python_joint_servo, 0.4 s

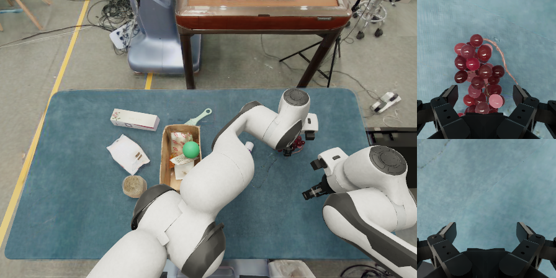R joints -114 27 89 -150 -46 140 -55, 394 -386 118, -1 0 -100, 39 -92 0, 85. L joints -37 72 -9 -44 -1 123 9, 598 -320 39, -2 -21 -98, -100 5 1, 78. Camera 236 -25 889, 40 2 -92, 4 -100 0
right.servo_j([-1.997, 0.478, 1.559, -2.613, -0.800, 2.444, -0.958])
right.gripper.move(0.085)
left.servo_j([-0.654, 1.259, -0.160, -0.769, -0.025, 2.144, 0.160])
left.gripper.move(0.078)

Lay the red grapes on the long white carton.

left.servo_j([-0.657, 1.276, -0.157, -0.751, -0.024, 2.145, 0.160])
left.gripper.move(0.038)
